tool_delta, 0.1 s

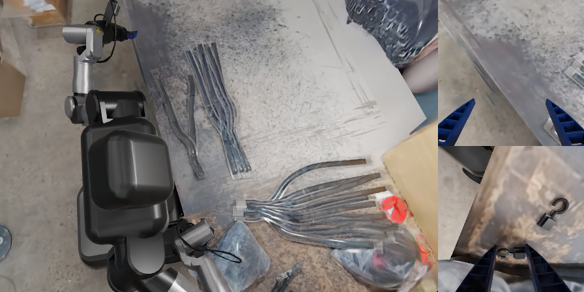R -61 1239 -57, 6 100 -6, 67 0 74, 41. L -417 1041 843, 25 71 66, 93 1 -36, 102. Camera 1254, 0 96 28, 100 0 0

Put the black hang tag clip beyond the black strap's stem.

R499501485500500500492 L500500500500500500500
